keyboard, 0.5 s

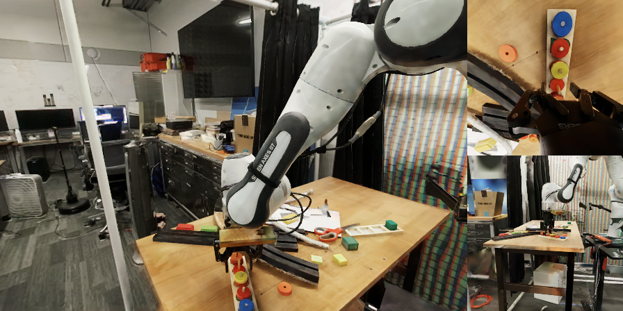R 6 484 567, 0 100 0, -99 0 -12, 62. Camera 508, 0 24 97, 100 2 0

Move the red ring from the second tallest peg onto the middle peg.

> x1
